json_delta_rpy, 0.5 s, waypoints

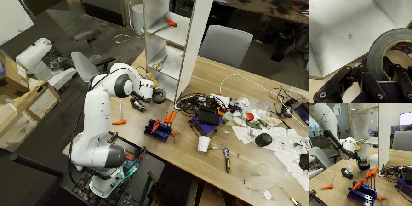R 703 68 120, 59 -30 -75, -54 -83 -9, 31. Camera -58 -324 1236, 48 26 -83, 49 -87 1

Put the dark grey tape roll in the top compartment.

{"arm": {"position": {"x": -8.0, "y": -3.2, "z": 16.4}, "rotation": {"roll": -1.8, "pitch": 0.1, "yaw": -0.5}, "grip": 0.00}}
